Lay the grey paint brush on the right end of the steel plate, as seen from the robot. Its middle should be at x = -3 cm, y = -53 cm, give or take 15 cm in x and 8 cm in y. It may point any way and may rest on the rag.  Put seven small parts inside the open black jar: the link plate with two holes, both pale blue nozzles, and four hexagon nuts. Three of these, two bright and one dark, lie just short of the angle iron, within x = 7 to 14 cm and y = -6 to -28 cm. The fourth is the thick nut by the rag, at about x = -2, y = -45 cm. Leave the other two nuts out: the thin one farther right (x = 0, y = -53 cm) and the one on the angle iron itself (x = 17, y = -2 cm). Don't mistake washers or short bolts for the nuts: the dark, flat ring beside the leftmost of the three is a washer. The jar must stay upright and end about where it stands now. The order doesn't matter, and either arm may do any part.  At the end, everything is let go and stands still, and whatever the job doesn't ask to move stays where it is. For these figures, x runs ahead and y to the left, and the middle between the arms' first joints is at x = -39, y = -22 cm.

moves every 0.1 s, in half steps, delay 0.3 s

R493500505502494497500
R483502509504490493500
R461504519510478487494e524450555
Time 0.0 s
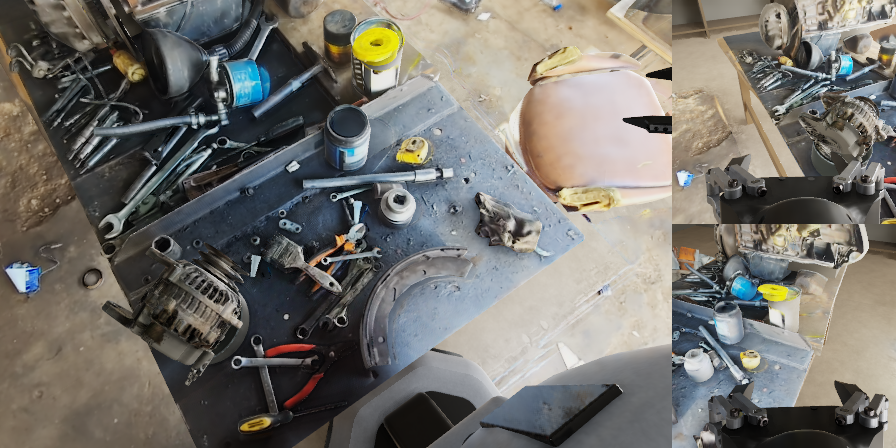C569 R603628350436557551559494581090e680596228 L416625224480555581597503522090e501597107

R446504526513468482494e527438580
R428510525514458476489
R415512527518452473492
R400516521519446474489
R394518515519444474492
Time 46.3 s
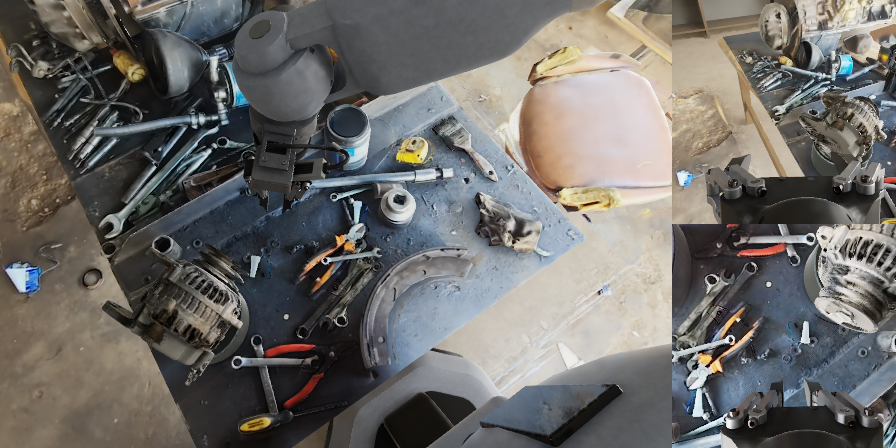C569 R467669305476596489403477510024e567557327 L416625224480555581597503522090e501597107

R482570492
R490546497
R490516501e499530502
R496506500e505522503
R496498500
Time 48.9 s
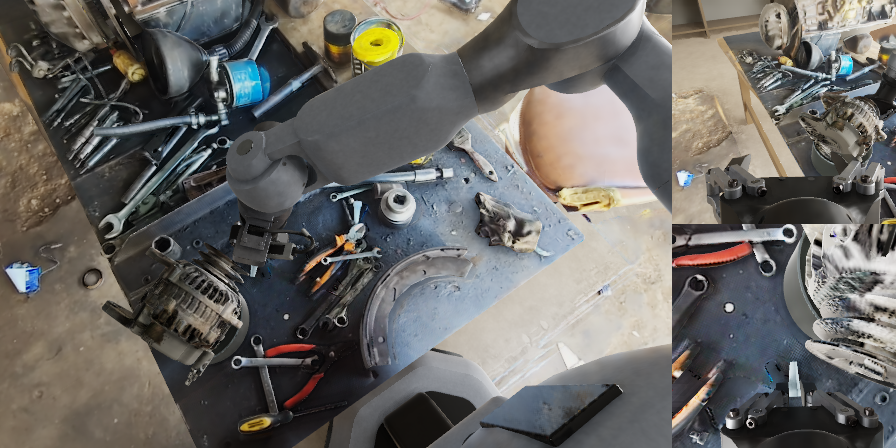C569 R459694298473596488404475514014e558580327 L416625224480555581597503522090e501597107

R504502498
R504502498
R504502498
R503502499
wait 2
R506486501
R510470503
R513424514
R514386520503500502490
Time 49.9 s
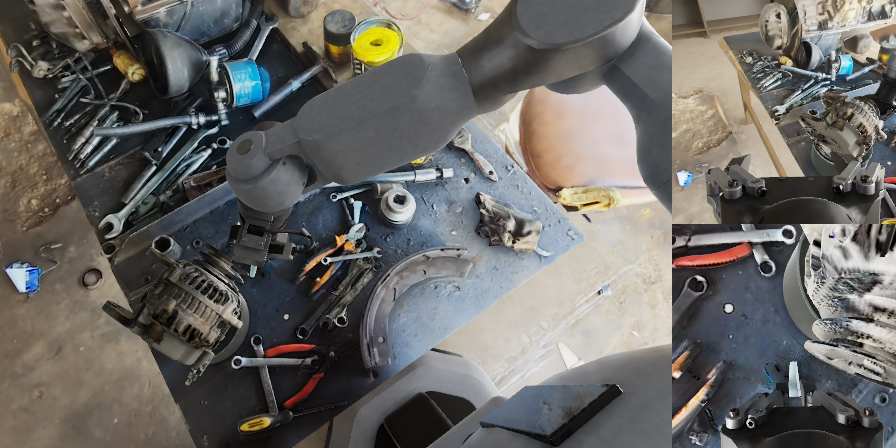C569 R460694297474596487404476514014e560578327 L416625224480555581597503522090e501597107

R527370541505498499490
R541372553507498492490e551430511
R553394584509498492490e554440510
R559414598509496492490
R570446619510498487490
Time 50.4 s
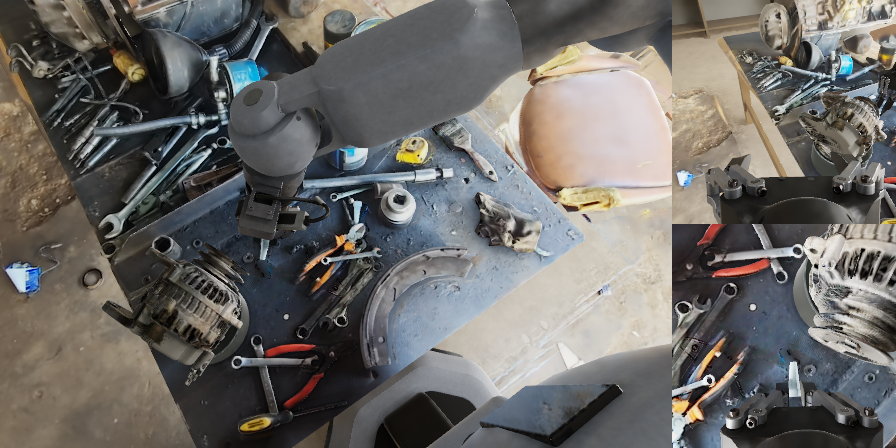C569 R470669306480597489403481513014e569566330 L416625224480555581597503522090e501597107

R570464626512498486490
R573484630511500488490
R570494631509500489490e527466497
R569502625507500492490e521468496
R563500619507502495490
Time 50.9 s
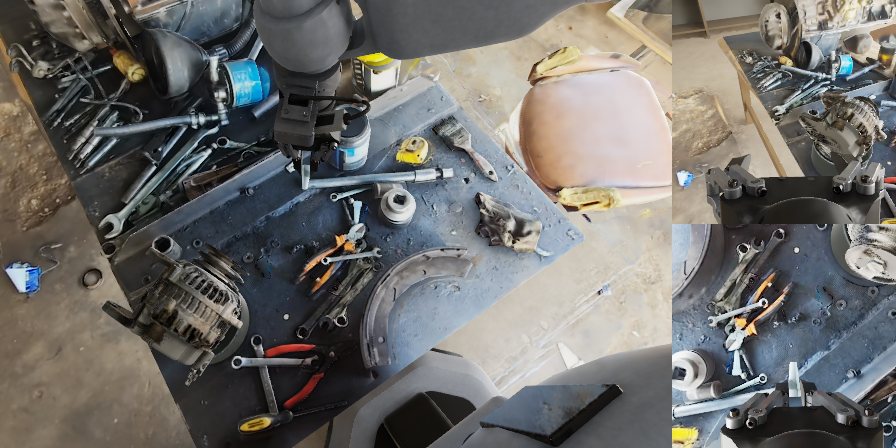C569 R488660332491599495401491508014e580557332 L416625224480555581597503522090e501597107

R545498586
R526496554
R508496526e500486496
R502496513e496484495
R496492507
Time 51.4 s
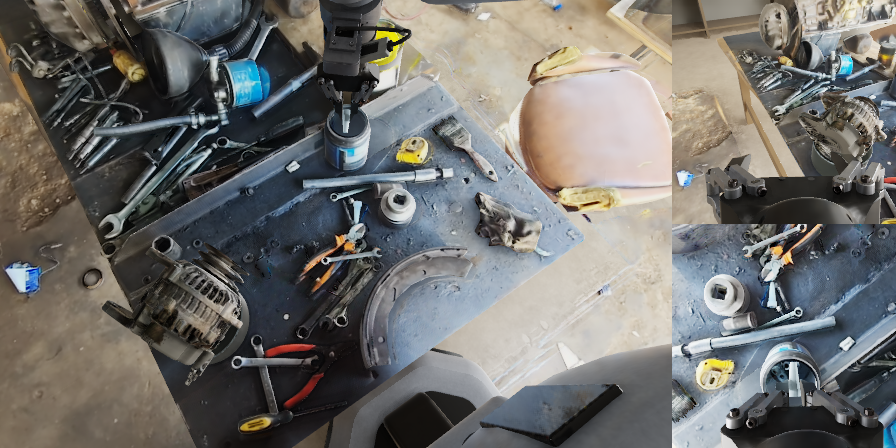C569 R502662355495600498400496509014e585554332 L416625224480555581597503522090e501597107

R495492504
R494492503
R494492503
R495494501
R496496502
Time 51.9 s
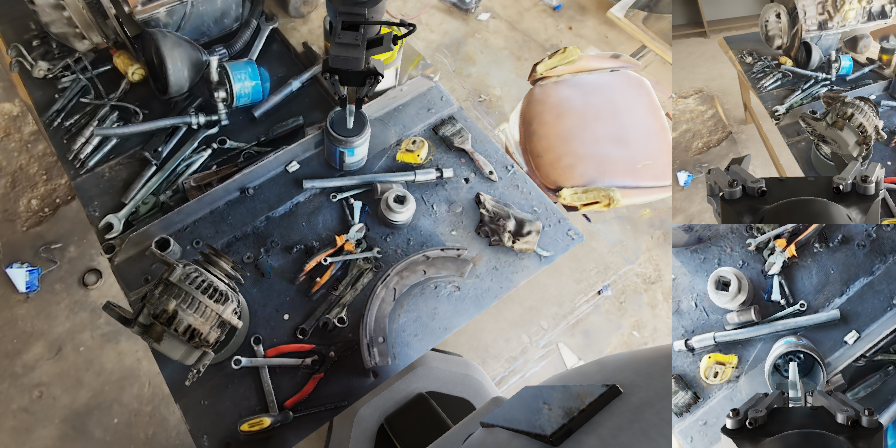C569 R503662356496600498400496509014e585553332 L416625224480555581597503522090e501597107

hold
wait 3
R498514499
R498528499
R503554499
R504570500e478520501
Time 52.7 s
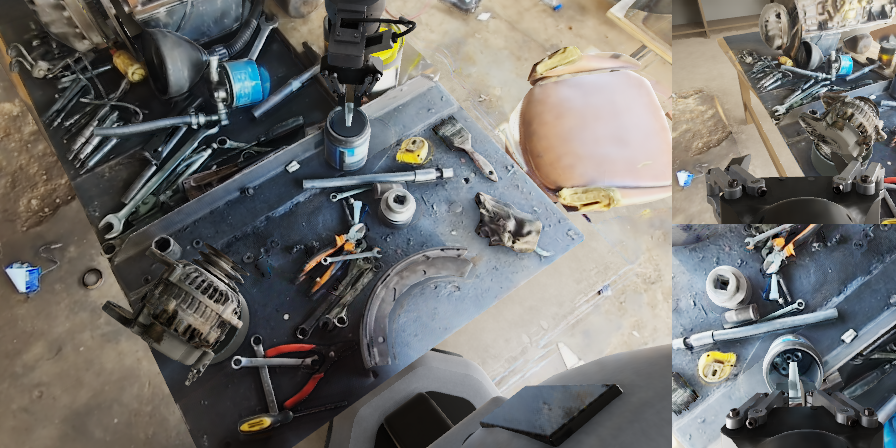C569 R501662356495600499400495508013e584553332 L416625224480555581597503522090e501597107

R507574500e478520501
R507568500
R508550502
R507532500
R503516502501500498514
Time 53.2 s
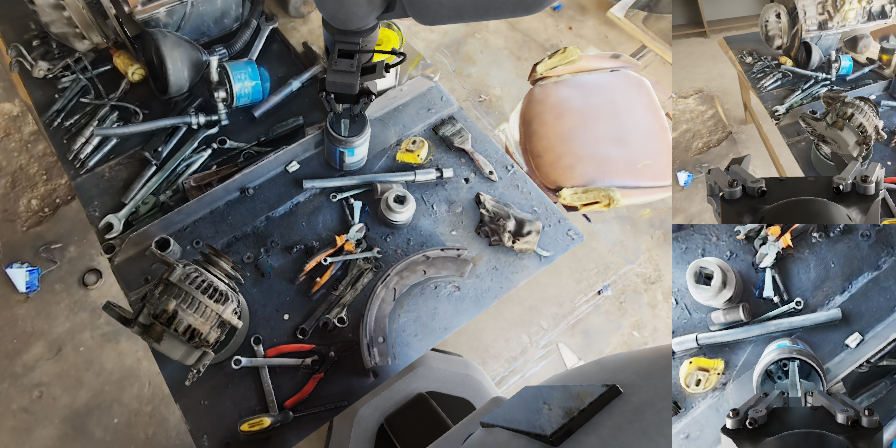C569 R501676356494600499400494508013e581557332 L416625224480555581597503522090e501597107

R504510500501500498505
R504506500
R506506501
R504506500
R504504500
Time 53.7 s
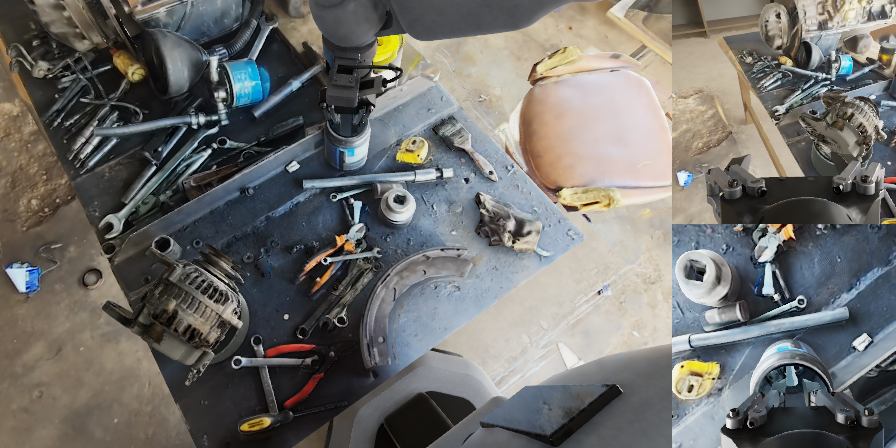C569 R501680356495600499400495508019e580560332 L416625224480555581597503522090e501597107

R504504500
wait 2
R500484500
R500468500
R499430502
R497402501
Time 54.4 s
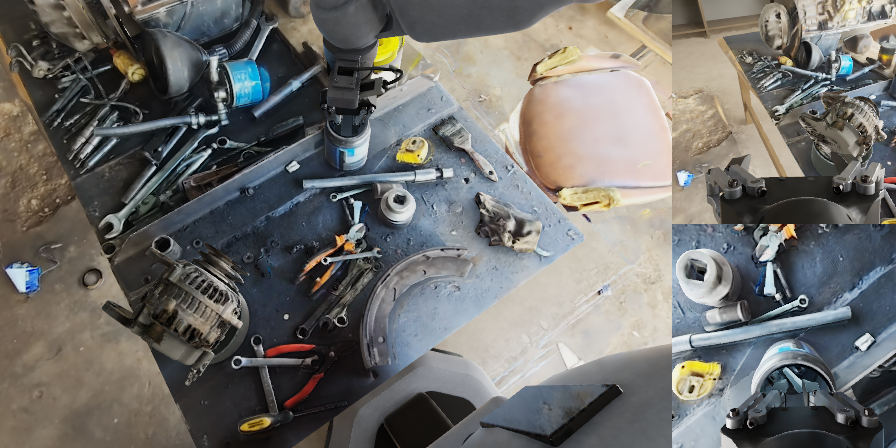C569 R502679356496600499400496508018e581557332 L416625224480555581597503522090e501597107

R492404482
R493422459
R496454415498498496500
R496476382500498493500e484444475
R497504381499494490500e467456477
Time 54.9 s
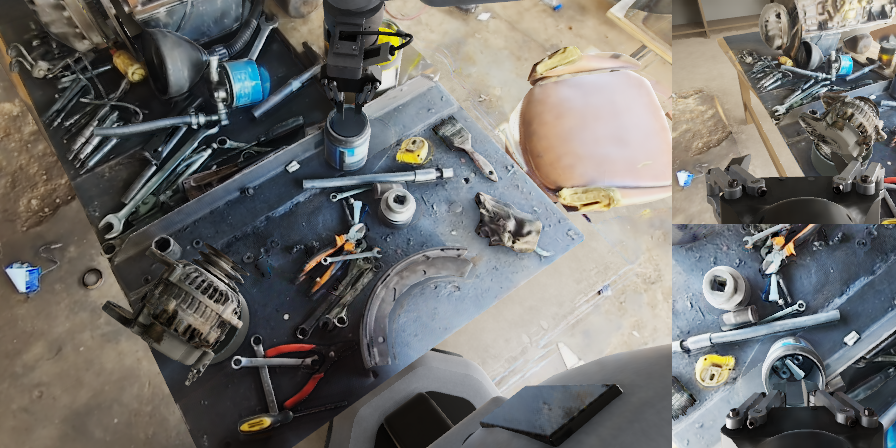C569 R502660350496600499400496509018e582549330 L416625224480555581597503522090e501597107

R506520402500494488500
R515570435498496487500
R516606452498496487500
R523624472499498490500
R519614488500498493500
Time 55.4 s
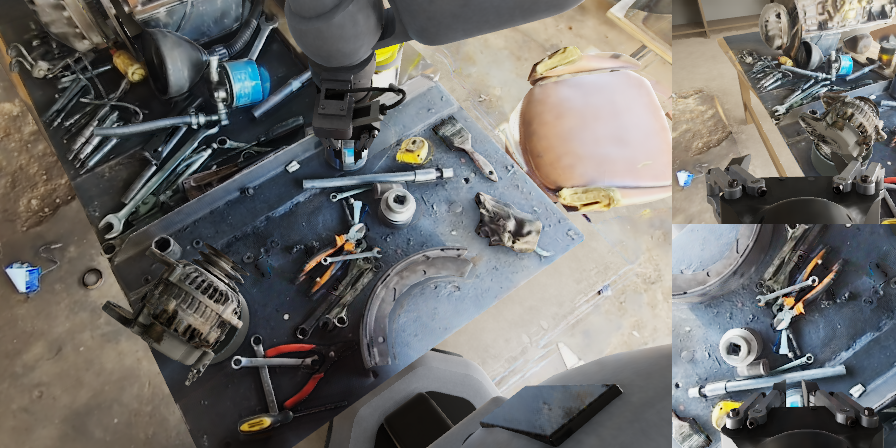C569 R503668327505600499400505507018e577546327 L416625224480555581597503522090e501597107

R515580497
R508550498
R499520502e507526508
R500508500e508518507
R497498498
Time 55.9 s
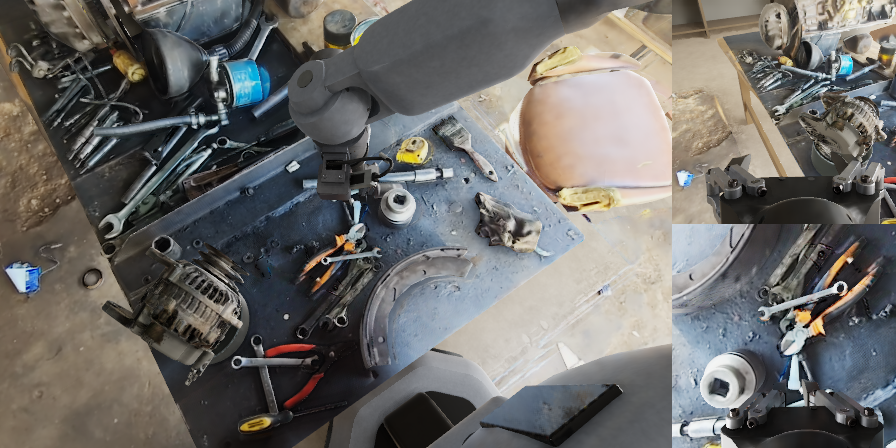C569 R507689325510600499401510506018e570556329 L416625224480555581597503522090e501597107

R496496500
R496498500
R497498501
hold
hold
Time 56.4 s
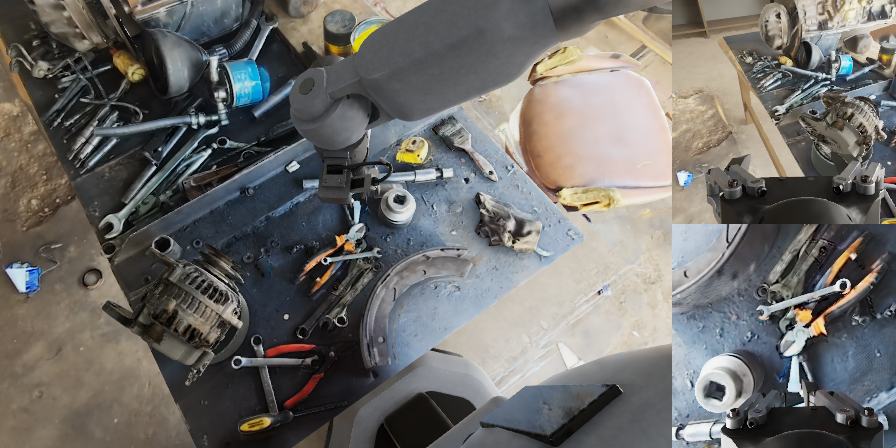C569 R507690325510600498401510506018e571558330 L416625224480555581597503522090e501597107

R501510498499504502500
R504522500500508500500
R508532498
R507534500
R505526499e507530508
R504516500e511528509
R500508496497500501482
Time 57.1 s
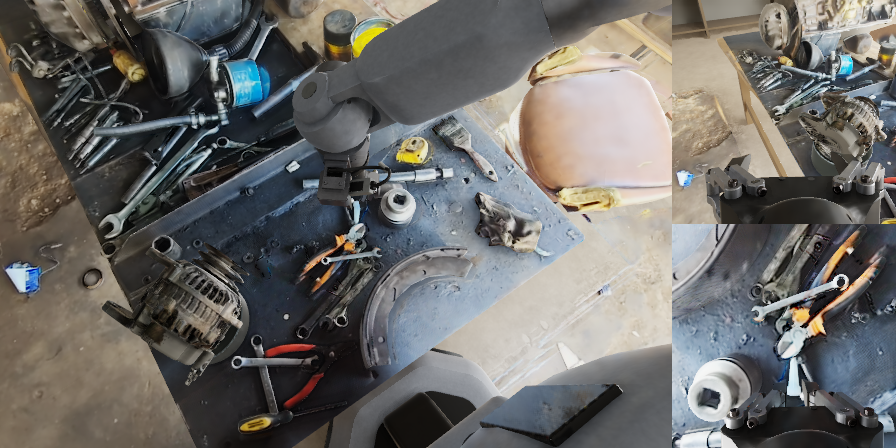C569 R508695325509600498401509509018e571562331 L416625224480555581597503522090e501597107

R498502499499500502482
R500500500500500500488
R500502500500500500488
R500502500500500500488
hold
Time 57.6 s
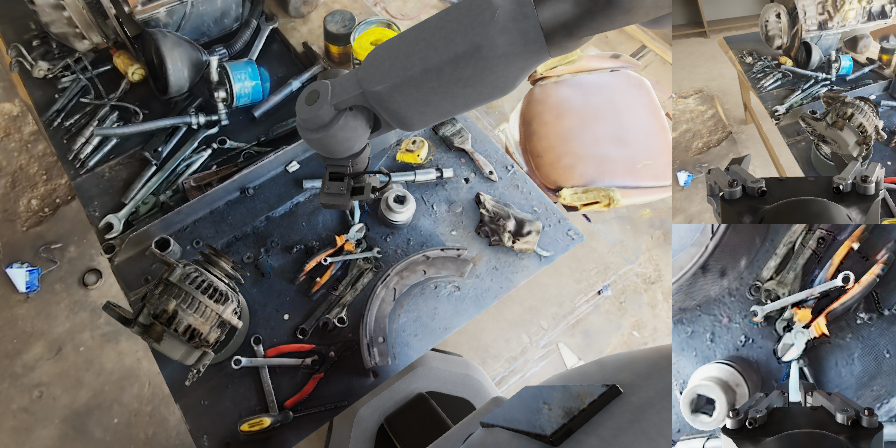C569 R508696325509600498401509509013e572564331 L416625224480555581597503522090e501597107

R498486499
R496472500
R490436501
R486410504
R478384510500498507490
R478372515500498512490
R480382535502500513490
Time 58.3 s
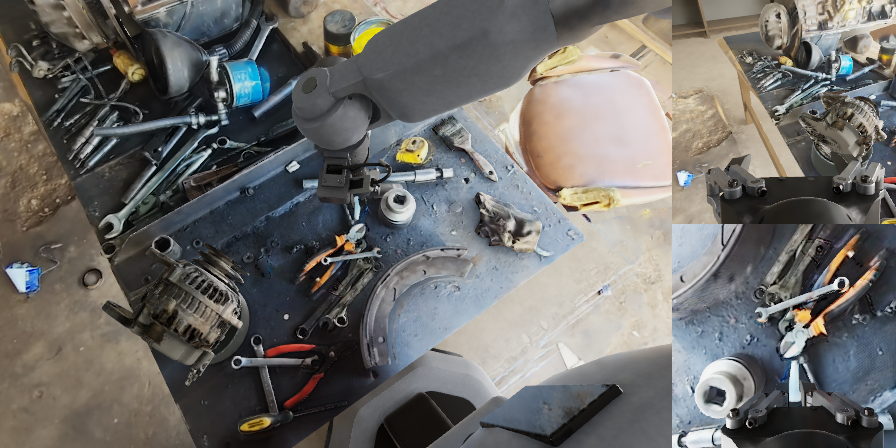C569 R507685325510600498401510510013e575559331 L416625224480555581597503522090e501597107

R482400547502500513490
R490446573500502512490
R495482592501502510490e515486497
R503508603502502508490e501496498
R505512607
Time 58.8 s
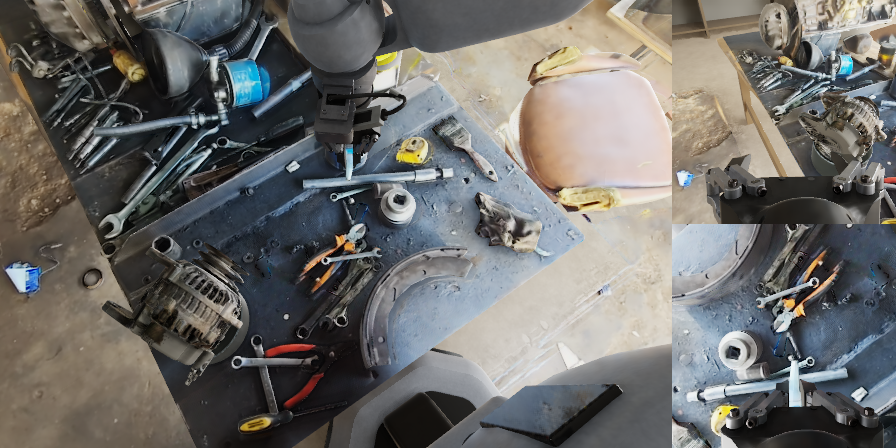C569 R501660337498600498400498508013e582548330 L416625224480555581597503522090e501597107

R503510578
R503510550
R501506522
R502504508
hold
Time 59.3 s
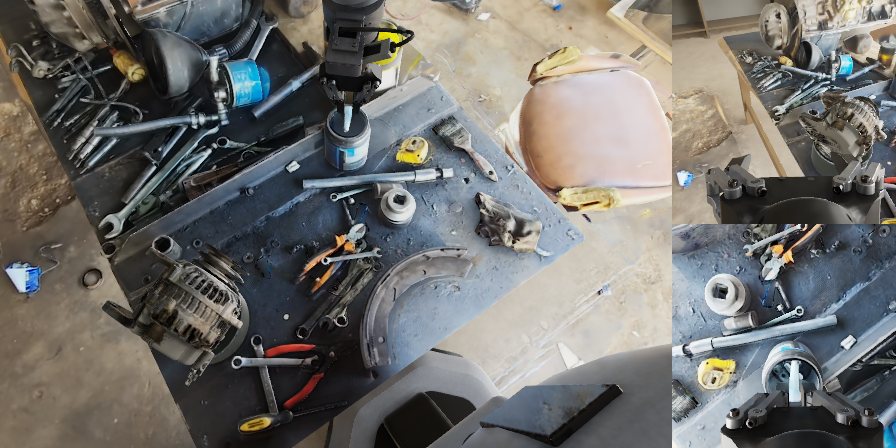C569 R501662355495600499401495509013e583549330 L416625224480555581597503522090e501597107

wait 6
R503512499
R503526499
R501548498
R500564500
R500566500
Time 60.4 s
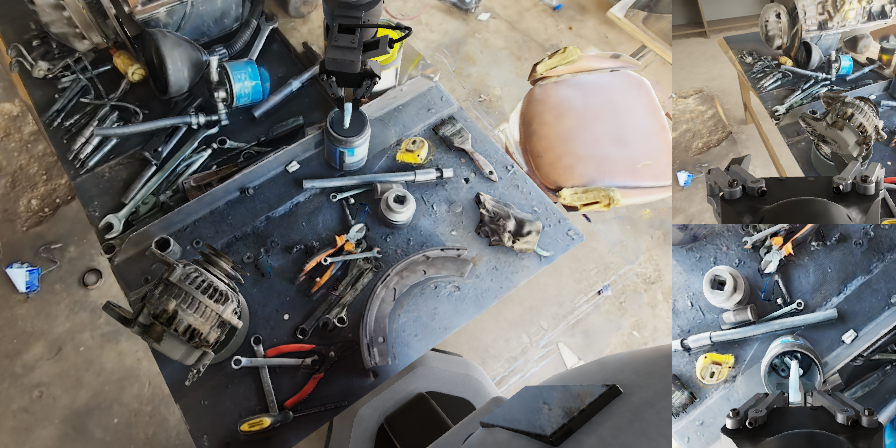C569 R502664356496600499401496509013e582551330 L416625224480555581597503522090e501597107

R502560501
R500540500
R502526501
R498512503501500503514
R499506502501500503506
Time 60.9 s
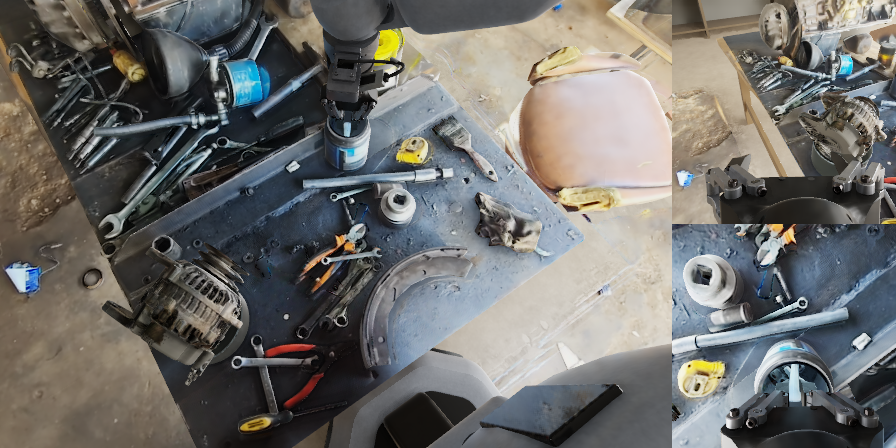C569 R502679356496600499400496509013e579557332 L416625224480555581597503522090e501597107

hold
hold
hold
hold
R499486502
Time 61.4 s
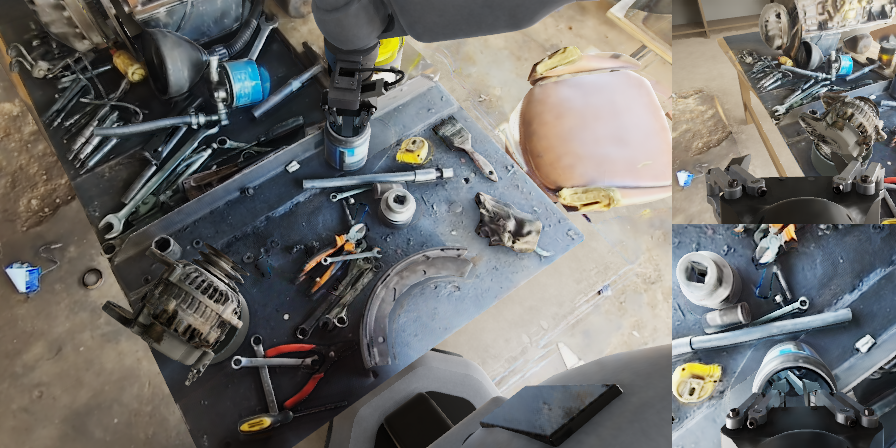C569 R502680356495600499400495508019e579558332 L416625224480555581597503522090e501597107

R499472502
R499434502
R496406500
R498380499500500500506
R506370497500500500506
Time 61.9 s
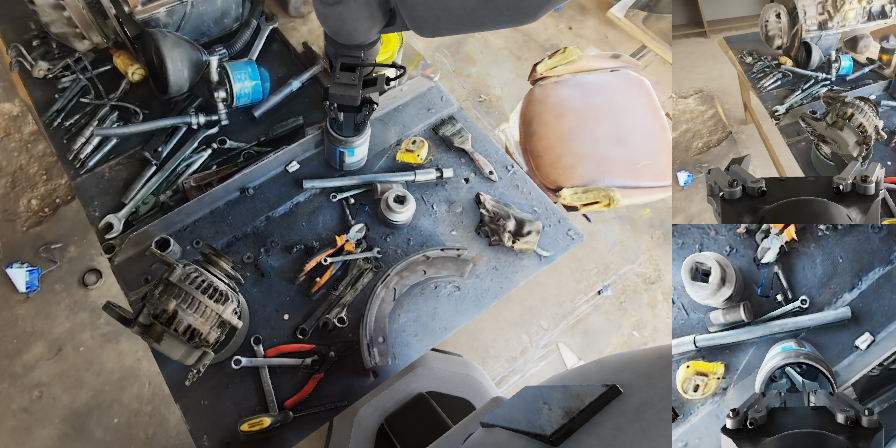C569 R503675356496600499401496509019e581554331 L416625224480555581597503522090e501597107

R526386494501500503531
R545406489501498503528
R545444487500498500527e541442477
R528466488499498502514e520450477
R518488497501500498507
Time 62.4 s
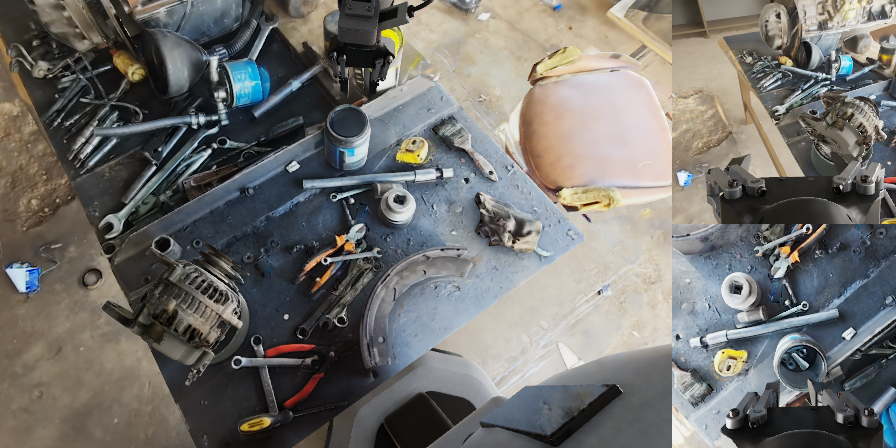C569 R509647355496600499401496510047e589542328 L416625224480555581597503522090e501597107

R505496499
hold
hold
hold
hold
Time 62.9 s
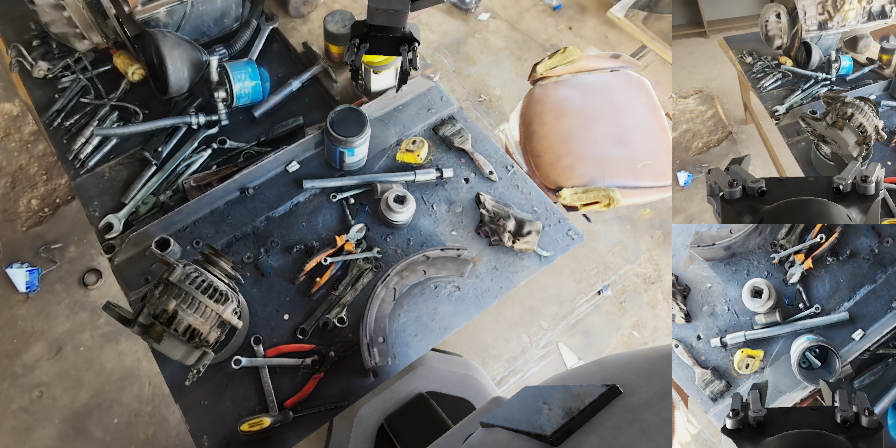C569 R512643354495600499401496510059e594535325 L416625224480555581597503522090e501597107

hold
hold
hold
hold
hold
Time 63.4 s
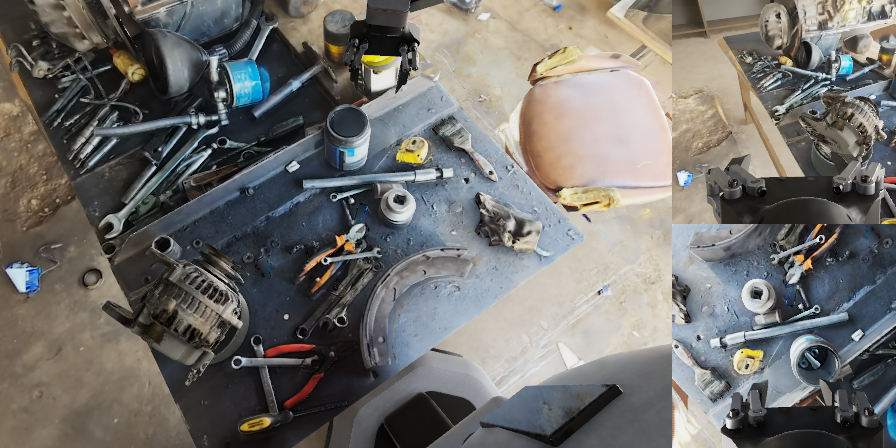C569 R512643354495600499401495509059e594535325 L416625224480555581597503522090e501597107

hold
hold
hold
hold
hold
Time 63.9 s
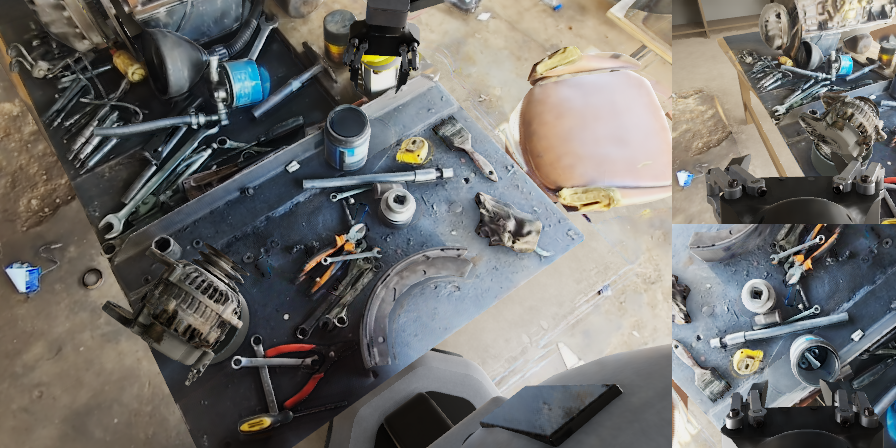C569 R512643354495600499401495509059e594535325 L416625224480555581597503522090e501597107

done
